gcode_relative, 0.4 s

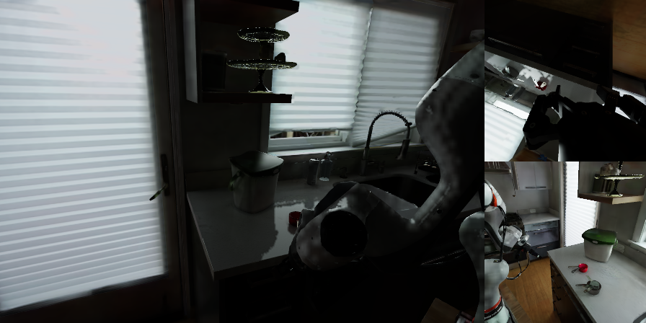R 400 162 82, 55 -40 -73, 21 92 -35, 88. Camera 54 616 537, 76 -59 -29, -61 -80 2

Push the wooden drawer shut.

M2
